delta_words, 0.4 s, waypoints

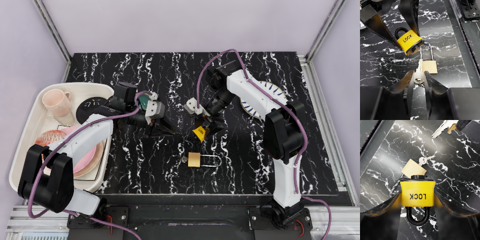R 60 816 438, -58 67 -46, -56 8 82, 47. L -39 772 423, 96 27 -10, -12 4 -99, 18. Camera 962, -2 86 51, 100 2 0

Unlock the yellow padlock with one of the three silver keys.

R left 16 up 31 near 20 ccw 4 tipleft 18 close 44 L close 18
